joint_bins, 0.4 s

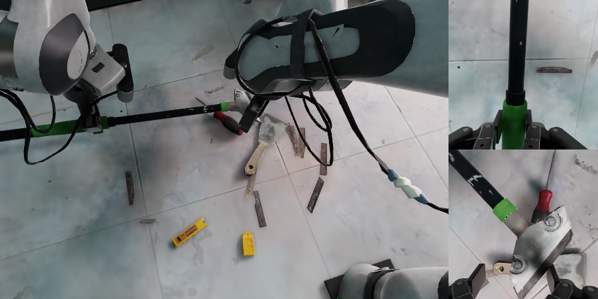R joints -23 2 35 -139 22 138 -47, 459 -161 134, -6 26 -96, 66 -71 -23, 78. L joints -47 10 31 -119 6 121 71, 525 191 183, -7 20 -98, -100 0 8, 31. Camera 148 -5 755, 38 -10 -92, -28 -96 -1

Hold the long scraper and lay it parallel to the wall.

132 112 138 108 134 136 79 187 149 164 121 155 90 136 159 1
